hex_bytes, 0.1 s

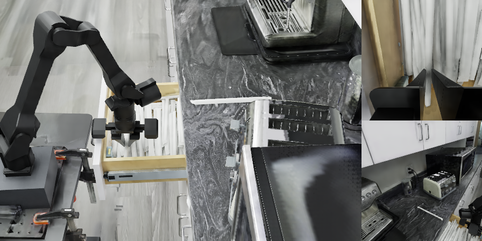R -161 953 937, -5 99 12, 100 4 4, 8. Camera 864, 0 68 74, 100 0 0

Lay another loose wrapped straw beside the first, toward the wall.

82780970B7DA80688BEB6
